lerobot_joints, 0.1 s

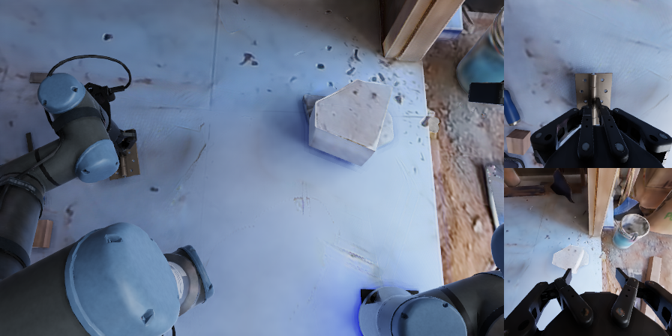R joints -72 -53 -111 -77 83 14, 370 -356 428, 50 3 -87, 2 -100 -2, 88. L joints -60 -88 -135 -48 90 16, 384 368 57, -1 0 -100, 22 -97 0, 12. Camera 74 16 973, 29 2 -96, 3 -100 -1
{"right_j1.pos": -71.8, "right_j2.pos": -52.7, "right_j3.pos": -111.3, "right_j4.pos": -76.5, "right_j5.pos": 82.9, "right_j6.pos": 14.2, "right_grip.pos": 100, "left_j1.pos": -60.1, "left_j2.pos": -87.5, "left_j3.pos": -135.0, "left_j4.pos": -47.7, "left_j5.pos": 90.3, "left_j6.pos": 16.0, "left_grip.pos": 13}

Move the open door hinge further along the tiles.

{"right_j1.pos": -71.8, "right_j2.pos": -52.7, "right_j3.pos": -111.3, "right_j4.pos": -76.5, "right_j5.pos": 82.9, "right_j6.pos": 14.2, "right_grip.pos": 100, "left_j1.pos": -57.9, "left_j2.pos": -87.4, "left_j3.pos": -134.5, "left_j4.pos": -48.3, "left_j5.pos": 90.3, "left_j6.pos": 18.2, "left_grip.pos": 0}
